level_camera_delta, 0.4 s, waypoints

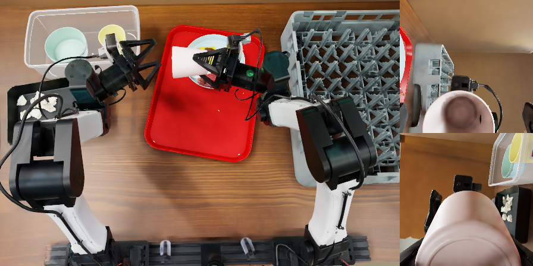R -2 721 420, -96 -2 28, 0 100 10, 64. L -111 713 441, 80 0 59, -1 -100 0, 93. Camera 914, 0 95 32, 100 0 0

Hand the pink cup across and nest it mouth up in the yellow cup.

R498498501500499501459 L502510500498499500501
